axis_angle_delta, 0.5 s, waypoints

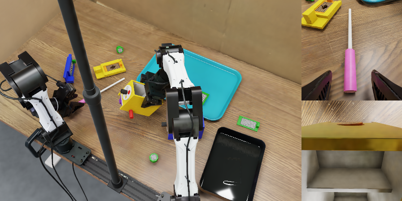R 273 73 146, -36 45 -81, -77 -63 -1, 70. L 187 338 40, 81 -34 -49, -38 -92 1, 51. Camera -259 -285 1067, 48 29 -83, 51 -86 -1

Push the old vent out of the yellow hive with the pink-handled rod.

right position: 0.0 0.0 0.0; rotation: -0.78 -0.62 0.12 0.1; gripper: 2.9
left position: 4.4 -1.3 -2.7; rotation: -0.11 0.13 0.98 1.2; gripper: 4.7
